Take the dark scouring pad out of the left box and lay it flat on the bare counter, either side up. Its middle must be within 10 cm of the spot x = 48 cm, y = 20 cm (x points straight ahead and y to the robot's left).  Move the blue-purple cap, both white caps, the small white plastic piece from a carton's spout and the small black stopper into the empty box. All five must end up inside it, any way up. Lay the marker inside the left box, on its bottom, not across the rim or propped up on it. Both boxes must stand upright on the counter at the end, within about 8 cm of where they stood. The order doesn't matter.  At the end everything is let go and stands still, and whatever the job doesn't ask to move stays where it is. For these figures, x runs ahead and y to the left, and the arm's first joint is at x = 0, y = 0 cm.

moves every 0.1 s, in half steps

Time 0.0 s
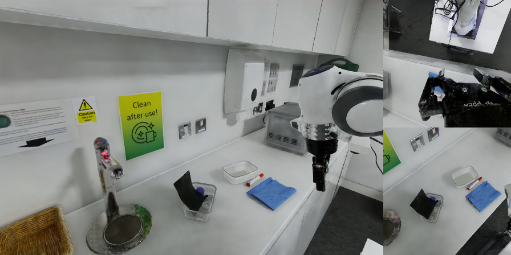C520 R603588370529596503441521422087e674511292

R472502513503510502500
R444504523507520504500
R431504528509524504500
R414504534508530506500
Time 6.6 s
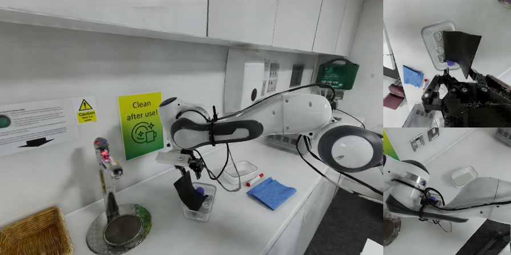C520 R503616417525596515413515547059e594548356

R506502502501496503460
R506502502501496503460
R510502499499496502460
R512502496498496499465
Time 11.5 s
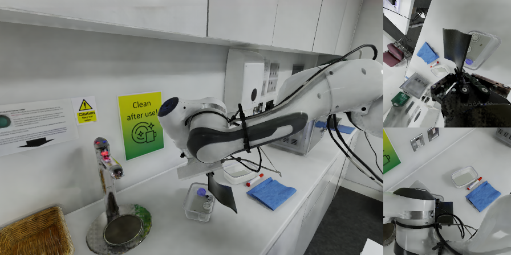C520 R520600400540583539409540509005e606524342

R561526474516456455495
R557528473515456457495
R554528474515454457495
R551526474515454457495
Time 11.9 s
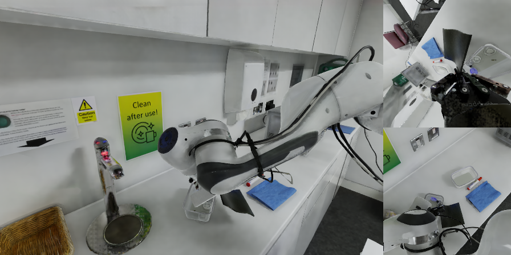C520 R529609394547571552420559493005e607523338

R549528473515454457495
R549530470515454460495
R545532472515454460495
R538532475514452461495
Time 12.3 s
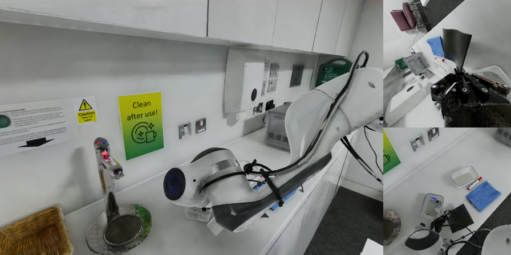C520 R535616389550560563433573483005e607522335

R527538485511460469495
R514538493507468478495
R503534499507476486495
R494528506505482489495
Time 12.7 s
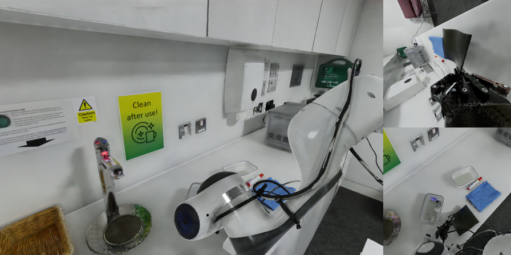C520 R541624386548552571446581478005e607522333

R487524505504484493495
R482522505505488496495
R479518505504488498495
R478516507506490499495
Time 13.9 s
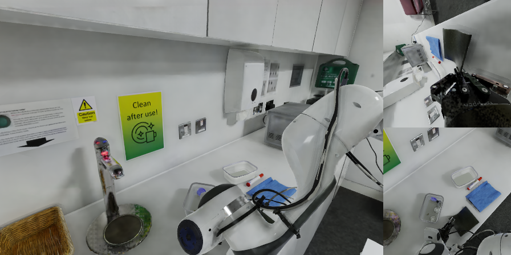C520 R542632386547550573450583475010e604524335

R477498509506492502514
R481498504506494502505
R484498502
R488498499
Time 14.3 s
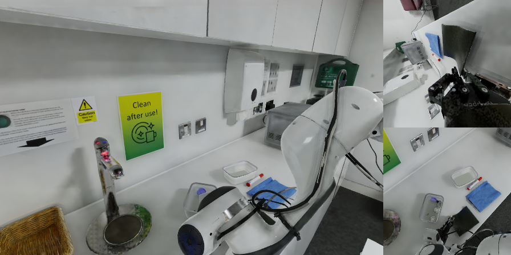C520 R540632387544548576450583476020e603525334

R493498500
R496498499
hold
hold
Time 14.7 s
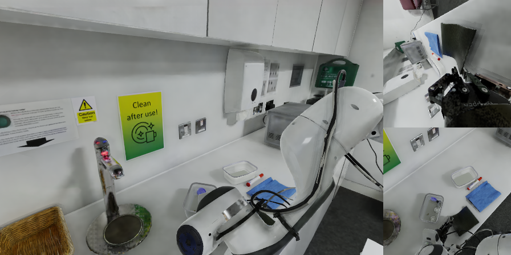C520 R539632387544548576450583476020e603525334

hold
R504498501
R504498501
R504498501
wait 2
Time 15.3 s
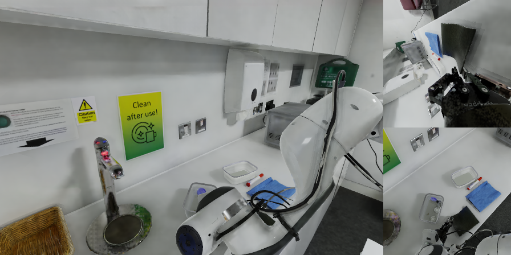C520 R539632387544548576450583476020e603525335

hold
hold
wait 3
R491496484
R482490469
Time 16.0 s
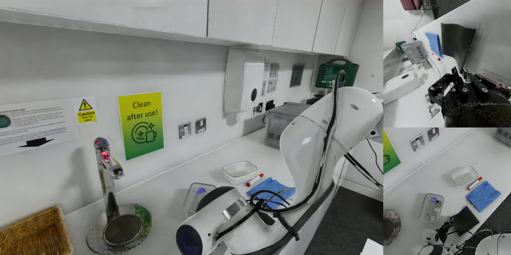C520 R539632387544548576450583476020e603525335

R474484456
R471480447
R476464450488500504500
R481448456476500508500
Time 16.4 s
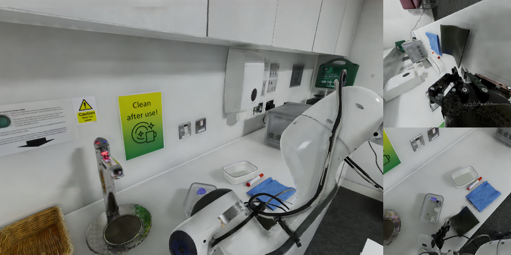C520 R534628380543549576449582475020e603525333

R487430472465496513500
R490414486456494519500
R485424512449490521500
R483440532448490523500
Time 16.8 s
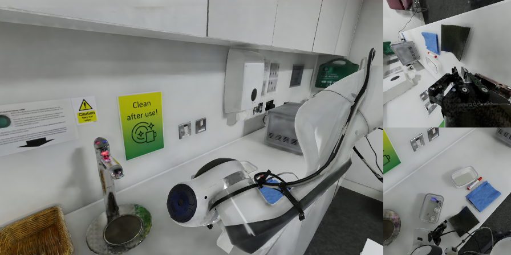C520 R529618379537566565444572459020e610519333

R481470553452488521500
R480494561455488520500
R475512565456488519500
R470518566456490519500
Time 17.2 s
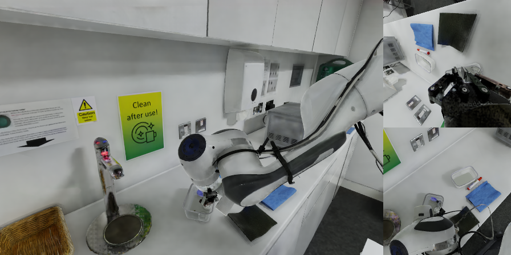C520 R526616390527582550440555442020e616516337

R461514568458490520500
R453512570458490520500
R446514572458490520500
R444516573457490521500
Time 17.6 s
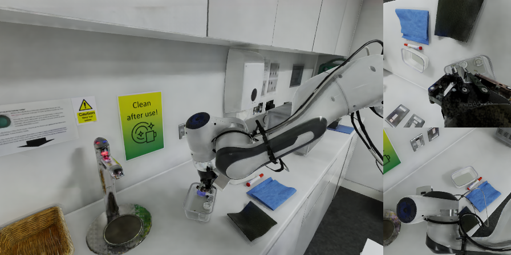C520 R522617401518592533438537431020e617518343

R440518575458490523500
R442518572461490522500
R450514553470492516500
R452512543476492515500
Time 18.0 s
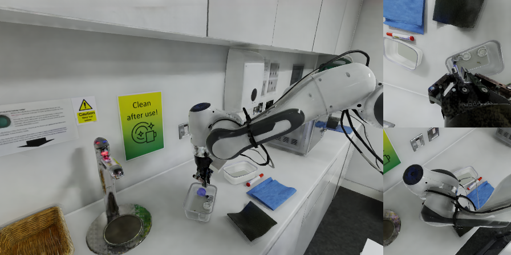C520 R517620412510598517438520424020e615523352

R454508532478492514500
R458504527479492513500
R464502524481494511500
R469500520482496509500
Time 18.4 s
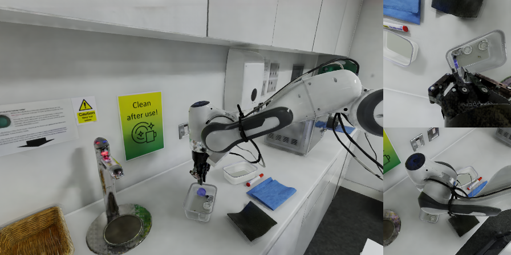C520 R513621416505599510439511422020e613527357

R476498510486496507500
R478498507488496507500
R479498505489496505500
R481498507488496507500
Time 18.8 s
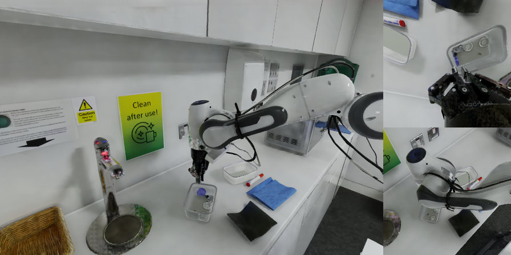C520 R511622419503600505439506421020e612530360

R482498509488496507500
R482498509488496507500
R485496504492498504500
R487496498493498503500
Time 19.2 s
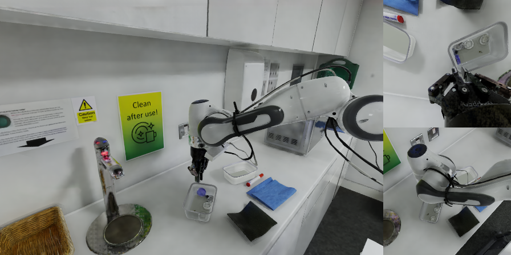C520 R510622421501600502440502420020e611532362

R487496494495498504500
R488494492495498504500
R491494492496498502500
R493494496
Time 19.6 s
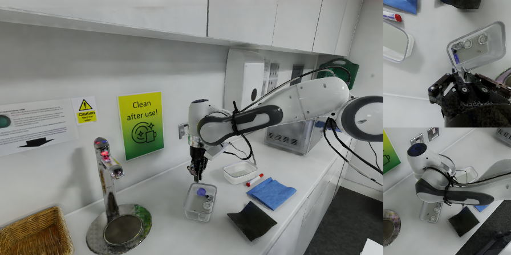C520 R509622421500600500440500420020e611533362

R495498497
hold
hold
hold
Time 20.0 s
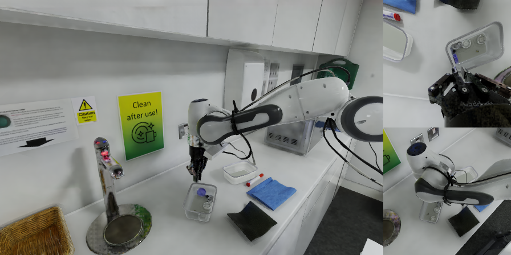C520 R508622420500600499440499420020e611533362

hold
R503500502
R504498505
R503498502
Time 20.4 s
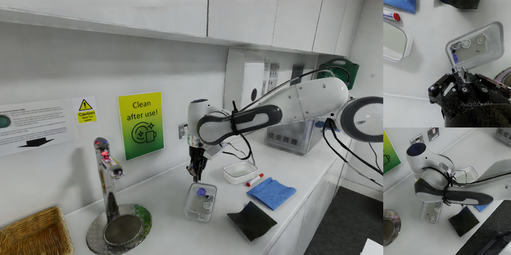C520 R508622420500600500440500420020e610533362

R503498502
hold
hold
R508502496504486498480
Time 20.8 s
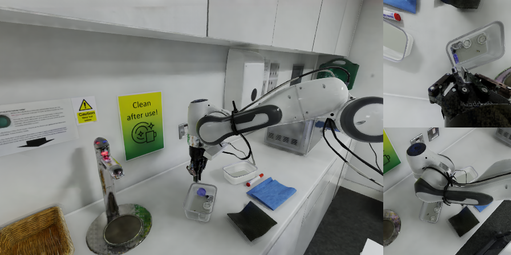C520 R508622421500600500440500420020e610533362

R512504493507474497480
R518508491512462493484
R527512489516454491493
R532512488521450490500
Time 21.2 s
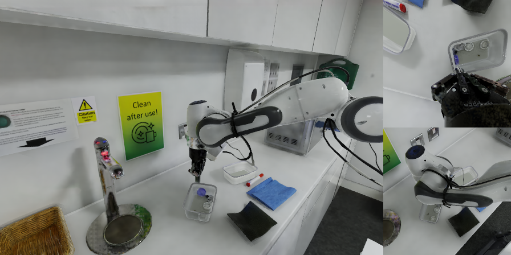C520 R509623419502600502455503411000e610533362

R532510488523448491500
R529512488519458493500
R527512489516468494500
R522518493514480497500
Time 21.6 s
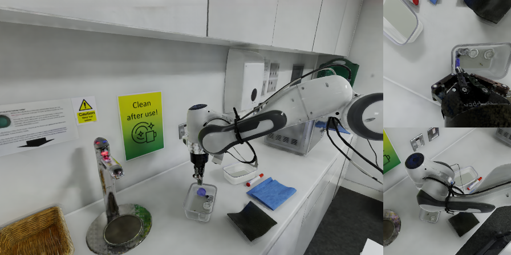C520 R511625418505600508473509404000e611531360

R517524497510486499500
R513528499509490501500
R512530501509494501500
R512522503509494501500
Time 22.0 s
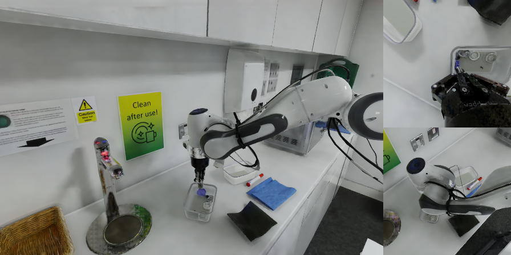C520 R512628417505599509476510404000e611530359

R511514505509496501500
R508508506509496501500
R508508506507496500500
R507508493507496500500
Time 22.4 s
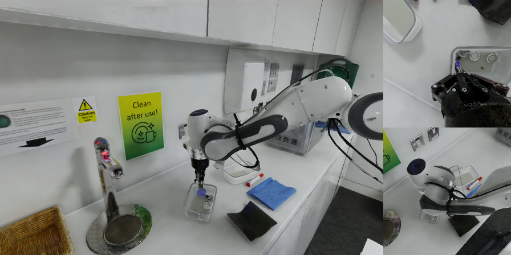C520 R512629417505599510476511403000e611530359

R503508481506496502500
R501508467506498502500
R497508457
R499508458
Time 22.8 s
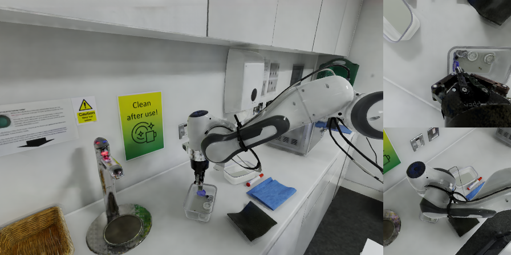C520 R511629414505599511478511403000e612529358

R500506464
R504506476
R506502487
R504482493501500503522
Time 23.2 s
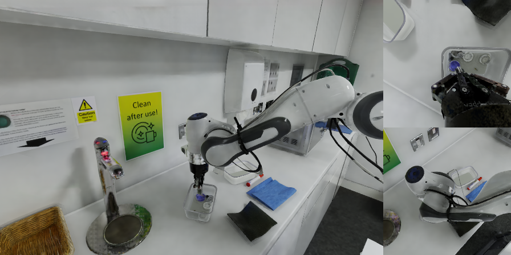C520 R511631411505599510478511403002e612529357

R502462494494498506522
R498456492484496509518
R495454489474494509509
R497466491478496507500
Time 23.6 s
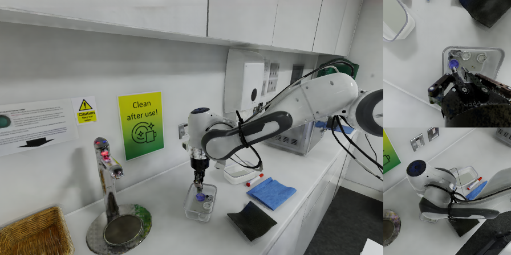C520 R511626411502600505479505402022e613528358

R497478493484498506500
R495490489491498503500
R495494487493498503500
R495496487493498503500
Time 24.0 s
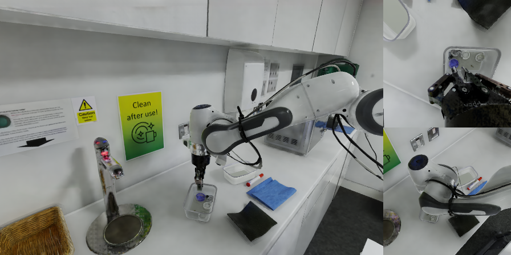C520 R511625411501600502480502402022e614528358

R495496487493498503500
R497496493
hold
hold
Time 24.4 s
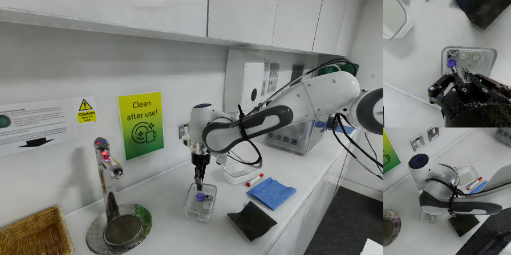C520 R510624410500600500480500402022e615527359

hold
hold
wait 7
R503518499
R506534502
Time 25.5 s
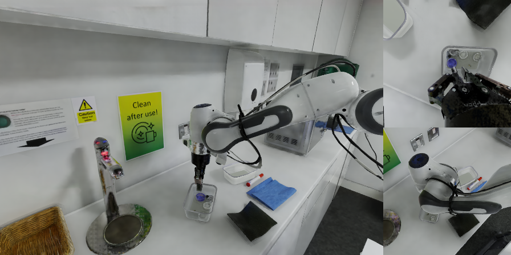C520 R510625410500600499480499402022e614528360

R506548502
R503554502
R504544505
R504538508
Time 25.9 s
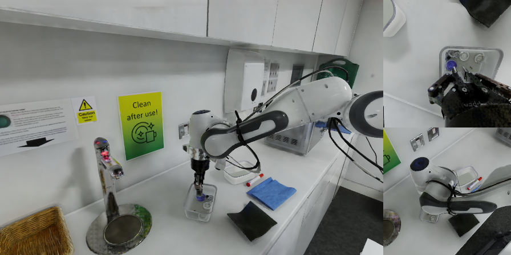C520 R510630409500600497480497402022e613530361

R506532509507500500500
R506528509507500500500
R506528509509500501500
R506528509510500499500
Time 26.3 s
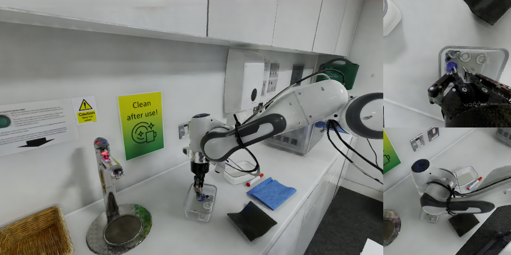C520 R510634409500600495480495402022e612532362

R506528509510500499500
R506528509510500499500
R506522509510500499500
R508516510510500499500
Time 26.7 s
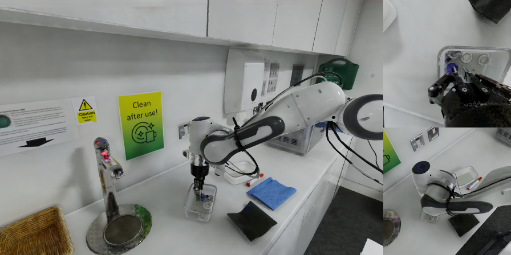C520 R510637409500600495480495402022e612533363

R508510510512500501500
R508506510512500501500
R508506510512500501500
R509506511511500498500
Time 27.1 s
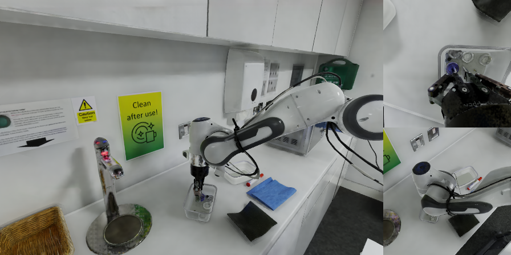C520 R509637409499600496480495402022e612533363

R512504508508500498478
R509500504507502497478
R507498500506502499481
R507498497503502499491
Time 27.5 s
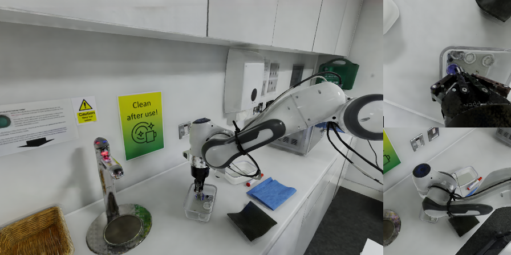C520 R510638410500600499480499402005e612532362

R504498498500500500495
R503498499500500500495
R502498501500500500495
hold
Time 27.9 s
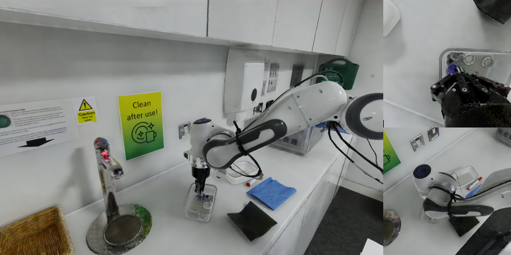C520 R511638410500600500480500402005e612531361

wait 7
R497462501
R497428501
R507392507
R518372509496502499495
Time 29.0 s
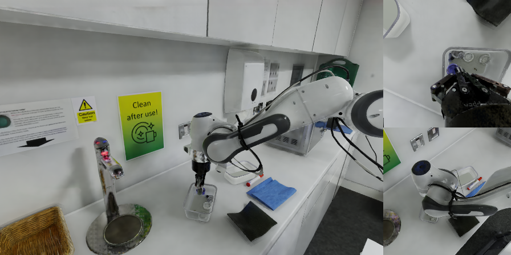C520 R511629412500600503480503402004e614528360

R539398521493504500495
R556436535491506499495
R566472542490504501495
R572498544490504501495
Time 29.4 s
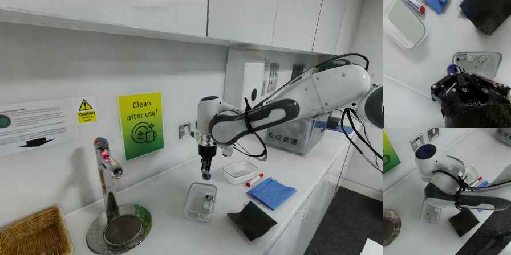C520 R519618419500600504475504403004e619524358

R576506544490504501495
R574504540492504502495
R571500541492504502495
R572498544493504503495
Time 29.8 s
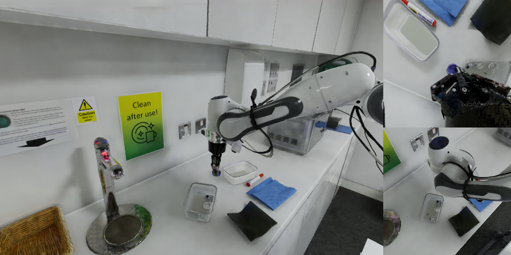C520 R530619428502600502471503404004e623522359

R569496541495504504495
R568498543495504504495
R569498544494504506495
R566498542494504506495
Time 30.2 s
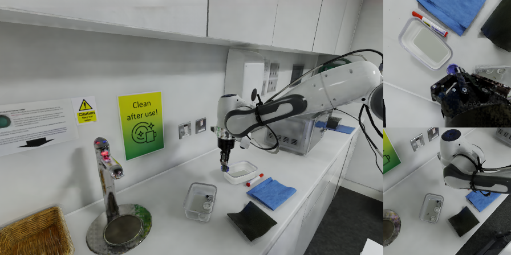C520 R541619436502600502467503406004e627521359

R566498545494504506495
R568498546494504506495
R563500542494504506495
R564502545494502506495
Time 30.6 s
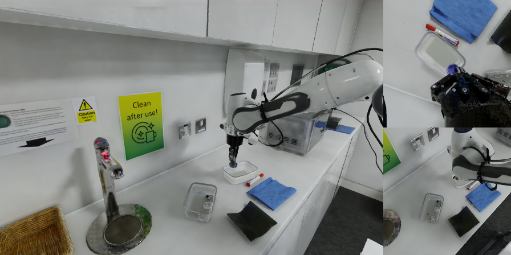C520 R553618445502600502463502407004e630520360

R562506544497500505495
R558508543497498505495
R537506527496498507495
R530506520494496506495
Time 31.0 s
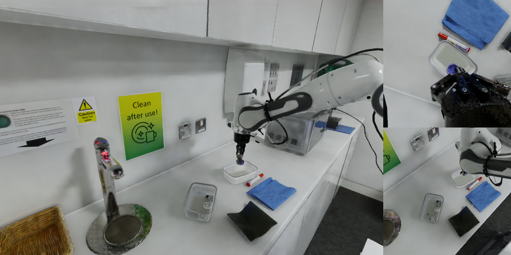C520 R562619453503600502462503408004e633520362

R522506517494496506495
R520508516494496506495
R518508517494496506495
R514508514496496507495
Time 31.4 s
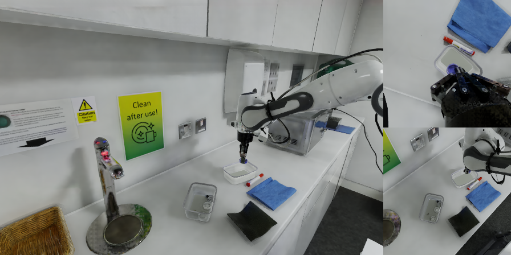C520 R567619456503600502462503408004e634520362

R509510511496496507495
R505510511494496508495
R503510509493496507495
R498510506493496507495
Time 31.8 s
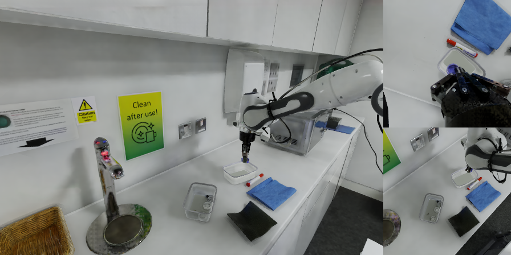C520 R570619458503600502462503408004e635520363

R498510506494496506495
R497510508494496506495
R494510506494496506495
R492510504494496506495
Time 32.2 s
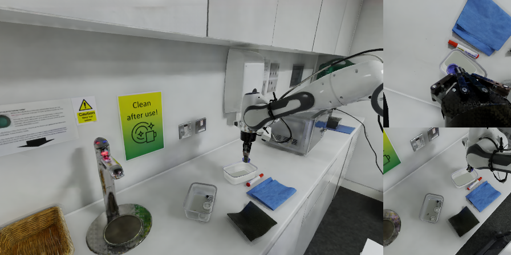C520 R571619459503600502461503408004e635520363

R489510502496496507495
R489510502496496507495
R489508502496496507495
R492506504497498505495
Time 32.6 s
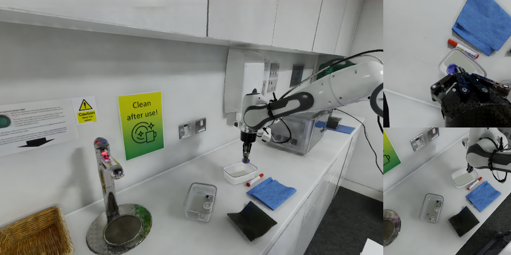C520 R571621458501600500463501407004e635520364

R492502504
R494498506
R493496503
R494496501
